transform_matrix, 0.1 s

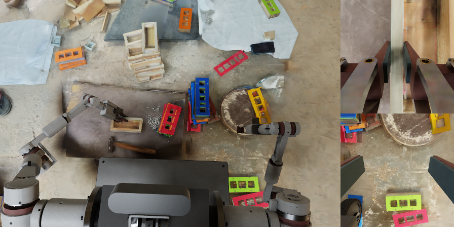R 393 -399 282, 26 0 -97, 0 -100 0, 78. L 517 249 31, -2 -47 -88, -100 3 0, 14. Camera 36 -44 1443, 35 2 -94, 4 -100 -1
right matrix: 0.965 0.001 0.260 0.393 0.001 -1.000 -0.002 -0.399 0.260 0.002 -0.965 0.282; gripper: 0.078
left matrix: -0.021 -1.000 -0.016 0.517 -0.881 0.027 -0.472 0.249 0.472 0.004 -0.881 0.031; gripper: 0.014

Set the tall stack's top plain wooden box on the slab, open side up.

right matrix: 0.966 0.001 0.259 0.393 0.001 -1.000 -0.001 -0.399 0.259 0.002 -0.966 0.282
left matrix: -0.023 -1.000 -0.011 0.517 -0.877 0.025 -0.479 0.249 0.479 -0.002 -0.878 0.029; gripper: 0.000
